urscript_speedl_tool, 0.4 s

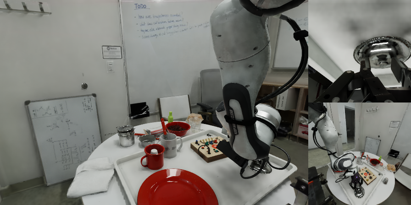R 433 421 554, 56 81 14, -24 0 97, 35. Camera 450, -1 25 97, 100 4 0

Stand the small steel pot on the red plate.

speedl(in_tool([-0.005, 0.000, -0.007, 0.00, 0.00, 0.00]), a=5)
rq_move(151)
